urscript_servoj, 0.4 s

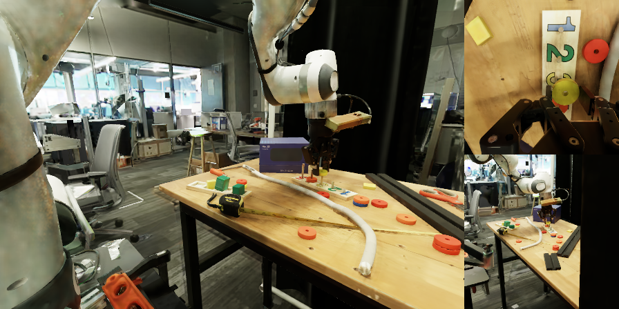R joints -7 38 15 -95 -14 137 -64, 711 72 63, 11 -1 -99, -97 20 -11, 36. Camera 53 -282 267, 63 75 -21, 76 -64 -2
servoj([-0.1211, 0.6569, 0.2644, -1.6494, -0.2522, 2.3977, -1.1173])
rq_move(146)

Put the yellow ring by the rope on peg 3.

servoj([-0.1277, 0.6828, 0.2694, -1.6084, -0.2133, 2.3722, -1.1615])
rq_move(189)
